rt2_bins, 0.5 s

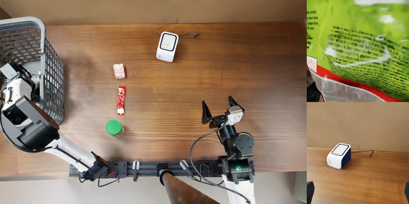R 245 -212 192, 98 18 -4, 18 -98 -3, 104. L 310 602 57, 2 48 -88, 2 -88 -48, 81. Camera 26 33 893, 30 0 -95, -1 -100 0

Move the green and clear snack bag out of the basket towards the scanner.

0 128 128 128 128 128 128 0 128 121 123 130 129 128 236
